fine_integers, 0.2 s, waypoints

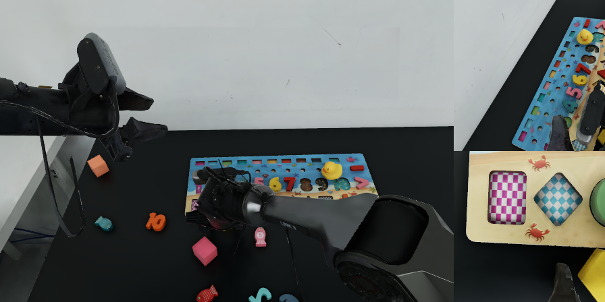R 397 67 17, 34 1 -94, 3 -100 0, 45. L 395 159 327, 48 -69 -55, -88 -41 -25, 49. Camera 26 40 642, 68 2 -73, -3 -100 -5
39670,6749,1726,-30915,-433,-5448,4540,39490,15860,32654,20356,-14904,12889,4868

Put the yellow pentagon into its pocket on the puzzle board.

39670,6749,1726,-30915,-434,-5448,4132,39485,15858,32651,20360,-14897,12865,4920
